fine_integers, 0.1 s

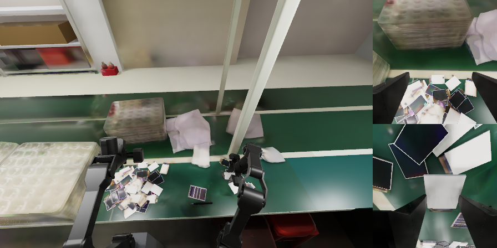R 313 -306 67, 2 34 -94, -99 12 3, 39. L 352 232 280, 76 4 -65, 3 -100 -2, 86. Camera -62 -54 881, 70 -1 -71, -4 -100 -2
31277,-30613,6679,-19058,21502,3669,3935,35229,23169,27954,-28232,-345,-12971,8600

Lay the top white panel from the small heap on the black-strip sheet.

31105,-30231,6767,-19035,21507,3534,3326,35234,23167,27975,-28230,-349,-12982,8600
